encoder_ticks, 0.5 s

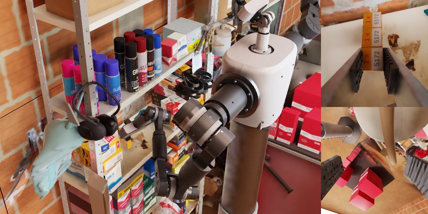R joints 37 27 146 104 -74 87 -5, 338 -504 484, -2 0 -100, 65 -76 -1, 80. L joints 62 97 -41 -85 6 77 -36, 556 123 99, 60 -15 -79, -25 -97 0, 23. Camera -511 1331 1360, 48 -67 -57, -81 -59 0
2470,2353,3708,3230,1206,3042,1993,80,2755,3156,1577,1083,2115,2928,1634,23

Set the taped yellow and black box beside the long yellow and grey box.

2470,2353,3708,3230,1206,3042,1993,80,2742,3157,1575,1130,2104,2893,1633,9
